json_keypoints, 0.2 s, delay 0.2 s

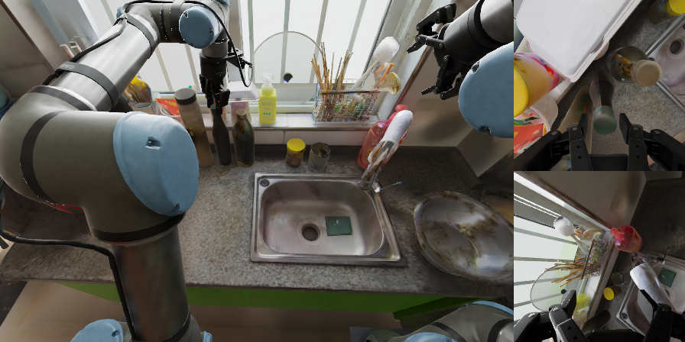R 494 -318 489, 62 0 -78, -74 -34 -58, 87. L 655 173 273, -11 12 -99, -75 -66 1, 49. Camera 21 -3 747, 61 4 -79, 4 -100 -2
{"right": {"points": [419.7, -318.5, 583.2, 533.7, -299.9, 520.4, 454.6, -336.4, 457.7]}, "left": {"points": [668.7, 158.5, 391.7, 628.9, 150.3, 273.5, 681.1, 196.1, 273.2]}}

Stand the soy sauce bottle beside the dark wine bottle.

{"right": {"points": [419.6, -318.7, 583.1, 533.7, -300.0, 520.5, 454.6, -336.6, 457.6]}, "left": {"points": [640.6, 168.8, 449.9, 618.5, 153.0, 328.0, 672.8, 195.1, 332.2]}}
